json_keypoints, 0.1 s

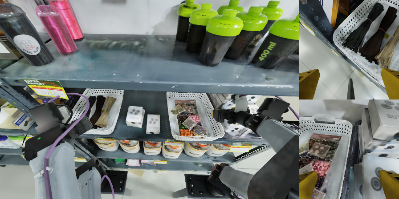R 299 -337 128, 81 15 -56, 19 -98 1, 92. L 163 366 136, 51 43 -75, 64 -77 0, 93. Camera -57 27 584, 67 2 -74, 4 -100 0
{"right": {"points": [201.6, -355.1, 195.1, 288.5, -282.2, 126.9, 309.9, -392.0, 128.5]}, "left": {"points": [102.5, 314.8, 225.6, 199.5, 323.1, 135.6, 127.1, 409.5, 136.1]}}

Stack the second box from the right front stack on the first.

{"right": {"points": [187.7, -425.8, 202.5, 287.2, -350.3, 157.9, 308.9, -461.1, 161.9]}, "left": {"points": [102.4, 314.8, 225.4, 199.5, 322.9, 135.4, 126.9, 409.5, 135.8]}}
